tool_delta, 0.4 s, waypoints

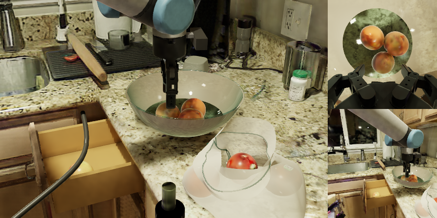R 12 394 826, 0 100 0, 8 0 -100, 81. Camera 488, 0 46 89, 100 0 0

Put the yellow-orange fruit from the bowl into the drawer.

R498500554500500500499
